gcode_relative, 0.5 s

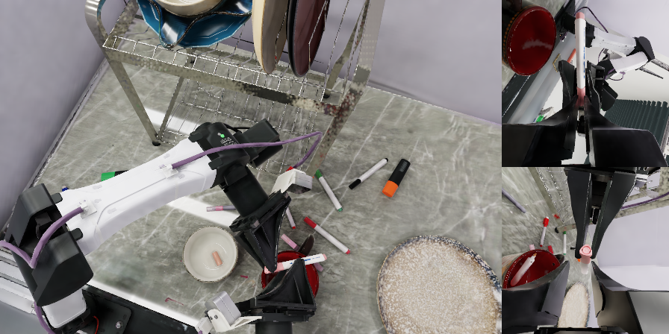R 216 -63 187, 93 34 -15, 27 -32 91, 38. L 214 -31 211, -51 -80 -32, 12 -44 89, 11. Camera 169 -9 760, 32 11 -94, 33 -94 0

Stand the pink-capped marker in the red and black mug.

T1 G91 G1 X-0.2 Y0.1 Z-0.2 A0.0 B0.0 C0.0 S38.4
T2 G91 G1 X0.0 Y0.6 Z0.5 A-0.3 B-0.6 C0.0 S0.0
